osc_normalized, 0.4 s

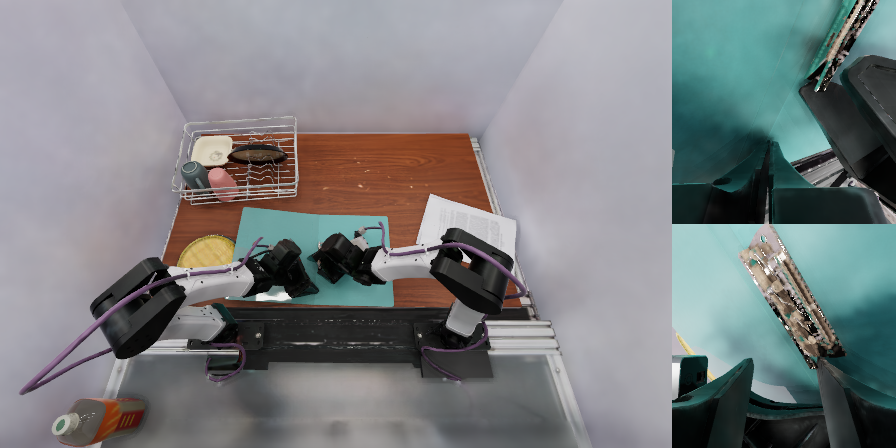R 205 65 33, 47 45 -76, -54 -54 -65, 51. L 134 73 13, 22 -50 -84, 37 -76 54, 0. Camera -110 11 854, 48 0 -88, 0 -100 0

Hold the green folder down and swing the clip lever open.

[0.244, 0.093, 0.092, 0.037, -0.019, 0.037, -0.16, 0.000, 0.000, 0.000, 0.000, 0.000, 0.000, 1.00]
